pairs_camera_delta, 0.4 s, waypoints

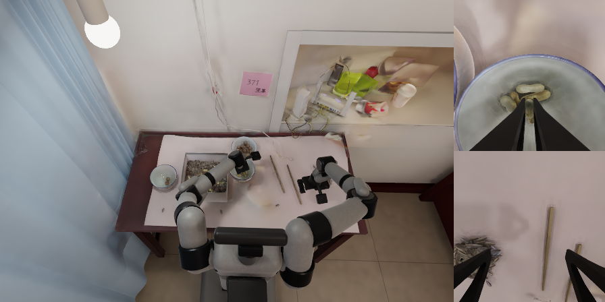R 406 189 1328, 2 55 84, -98 16 -8, 89. L 87 100 1441, 25 46 85, 31 80 -52, 9. Camera 1300, -1 -55 -83

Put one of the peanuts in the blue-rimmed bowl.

R: position x=+0 y=+0 z=+0 | L: position x=-8 y=-68 z=-103 rotation rx=-0.2 ry=-0.2 rz=+0.1 grip=-2
